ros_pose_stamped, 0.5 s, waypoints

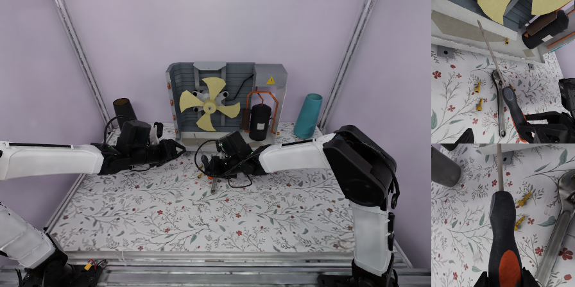R 342 7 95, 42 61 -67, 31 -79 -53, 32. L 355 124 172, 65 -56 -51, -17 -76 63, 55. Camera -176 -38 661, 77 4 -64, 4 -100 -1
right_pose: {position: {x: 0.3418, y: 0.0070, z: 0.0951}, orientation: {x: -0.911, y: -0.080, z: -0.259, w: 0.311}}
right_gripper: {position: 0.0315}
left_pose: {position: {x: 0.3550, y: 0.1236, z: 0.1722}, orientation: {x: 0.867, y: 0.044, z: 0.359, w: 0.344}}
left_gripper: {position: 0.0551}

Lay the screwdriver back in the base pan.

right_pose: {position: {x: 0.3380, y: 0.0474, z: 0.1613}, orientation: {x: -0.881, y: 0.086, z: -0.263, w: 0.384}}
right_gripper: {position: 0.0000}
left_pose: {position: {x: 0.3704, y: 0.0959, z: 0.1774}, orientation: {x: 0.843, y: 0.162, z: 0.258, w: 0.443}}
left_gripper: {position: 0.0557}
